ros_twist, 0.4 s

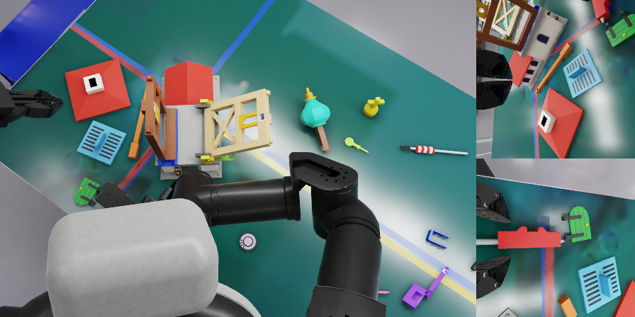R 257 150 14, 28 41 -87, 84 -54 2, 49. L 457 302 193, 35 -59 -73, 76 63 -14, 0. Camera 78 -111 1114, 29 2 -96, 6 -100 0

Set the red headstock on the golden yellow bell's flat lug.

right_twist: {linear: {x: -0.001, y: 0.000, z: 0.000}, angular: {x: 0.00, y: 0.02, z: 0.00}}
right_gripper: {position: 0.008}
left_twist: {linear: {x: 0.000, y: 0.000, z: 0.000}, angular: {x: 0.00, y: 0.00, z: 0.00}}
left_gripper: {position: 0.000}
